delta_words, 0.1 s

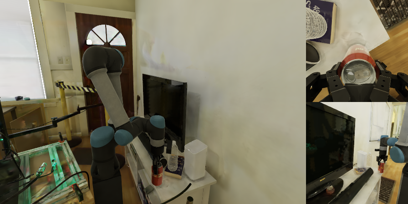R 23 567 695, -1 100 0, -19 0 -98, 60. Camera 676, 0 25 97, 100 0 0

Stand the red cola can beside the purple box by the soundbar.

R right 23 up 17 near 12 cw 13 close 40
